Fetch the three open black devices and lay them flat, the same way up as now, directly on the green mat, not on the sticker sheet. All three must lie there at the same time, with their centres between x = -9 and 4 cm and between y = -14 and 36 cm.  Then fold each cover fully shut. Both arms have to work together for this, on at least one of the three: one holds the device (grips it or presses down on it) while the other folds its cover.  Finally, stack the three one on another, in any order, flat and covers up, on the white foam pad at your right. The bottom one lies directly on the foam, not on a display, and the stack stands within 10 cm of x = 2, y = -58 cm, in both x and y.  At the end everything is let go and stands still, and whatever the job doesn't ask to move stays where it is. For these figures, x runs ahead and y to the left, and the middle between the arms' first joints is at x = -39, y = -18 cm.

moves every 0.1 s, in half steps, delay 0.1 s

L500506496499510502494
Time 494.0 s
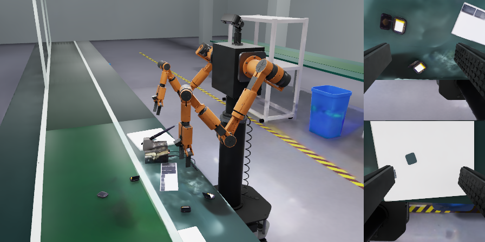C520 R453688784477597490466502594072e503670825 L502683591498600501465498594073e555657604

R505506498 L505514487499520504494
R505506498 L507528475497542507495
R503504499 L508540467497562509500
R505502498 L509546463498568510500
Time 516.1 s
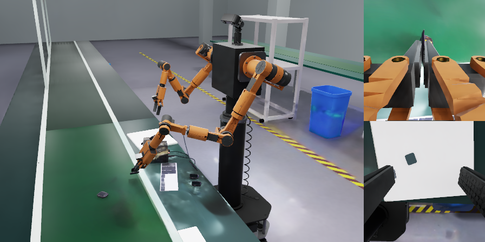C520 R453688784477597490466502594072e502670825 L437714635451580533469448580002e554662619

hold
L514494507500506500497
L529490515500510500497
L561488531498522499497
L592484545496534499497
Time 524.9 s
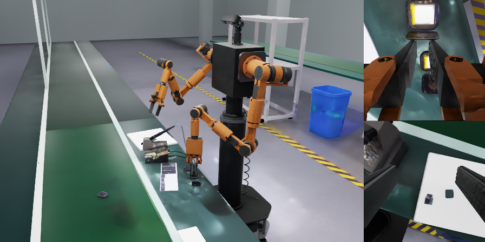C520 R453673737468590471434501575067e492665798 L515721640499600497599501487015e579676621

R524474372489470511500 L504514529
R532480373488470510500 L505520527
R542488377488470510500 L504524523
R550492378488470510500 L502526518
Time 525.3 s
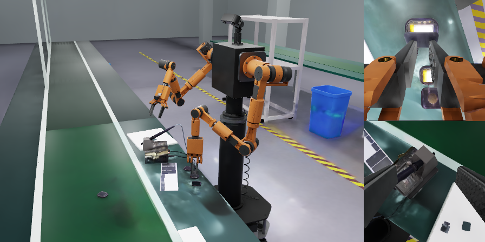C520 R458669713469585458421500561067e493663788 L516724645499600497599501487015e580677624

R558506383486470508500 L501522509
R565520388487472506500 L500518504
R569534394490476505500 L499510502
R572544399490480503500 L500504500
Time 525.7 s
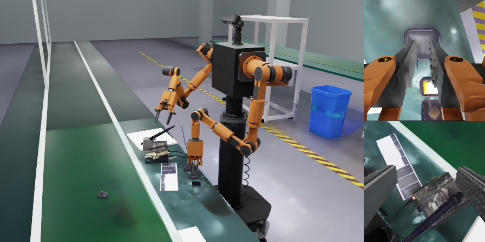C520 R470671688474579444409500542067e501666781 L516728648499600497599501487015e581678625

R572554405490482503500 L501488492504500500500
R572562409492484504500 L498474482507500498500
R574572416495486502500 L498452454518500498484
R575576419495488502500 L499434429529500496484
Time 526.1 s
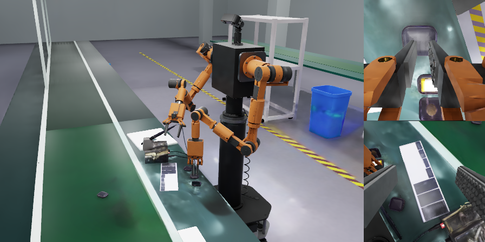C520 R486684667480575436404500529067e512670778 L517725645500600503599500487011e581677622

R574578423496488500500 L497456405540498496494
R573580425496490500500e531508492 L495484392551500495500
R573580425494490500500e526504488 L495492392551498494500
R572580427495490502500 L495492398547498494500
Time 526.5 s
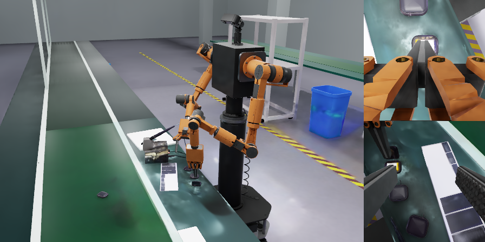C520 R501701650485572432402500521067e521673776 L517718625505594535599499486000e581672606

R566576431496492500500 L496492426534498495500
R565570435496490500500 L498494452518498496500
R546548455497494501500 L499498478509498499500
R529528473498496499500 L498498495
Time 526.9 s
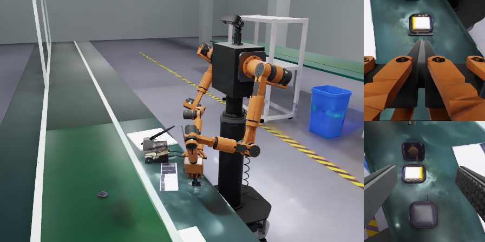C520 R516719635489570429401499514067e528672771 L517717610508584554599499488000e579665594

R511512487e494496493
hold
hold
hold
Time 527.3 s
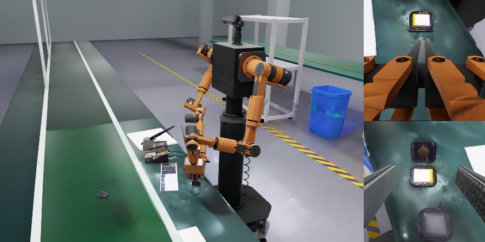C520 R518719633490569428401500513067e528672769 L516716610507584554599499488000e579665593

hold
R502514494 L499510504
R504526489502500501500 L500518506
R504538478502498501500 L498522510500502500500
R500548470503498499500 L498526510
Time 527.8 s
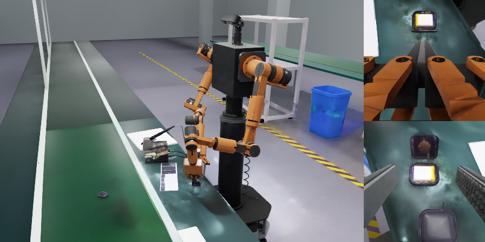C520 R518725630491570429401499513067e529671767 L515719611507584554599500487000e579665594

R500534477 L500524511
R499516485 L500522511
R500508494499500502491 L498512506
R501502498499500502491
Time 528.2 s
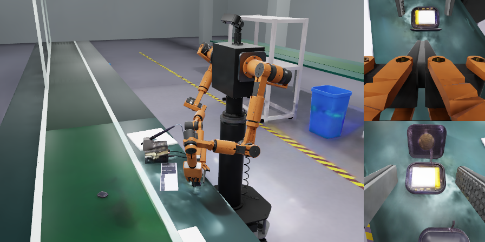C520 R518730627491570430401500512066e529669763 L515723613507584554599500487000e579666595

R500500500500500500475
R500500500500500500482
R500500500500500500489
R498500499500500500492
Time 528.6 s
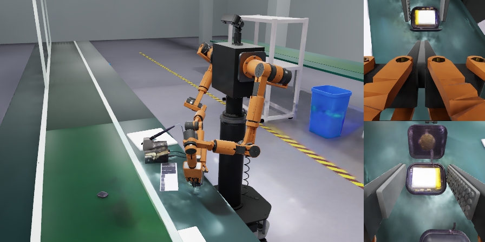C520 R518730627491570429401500512049e529669763 L515723613507584554599500487000e579666595

R500502500500500500492e510500497
R500500500500500500492e510500497
hold
L503500514
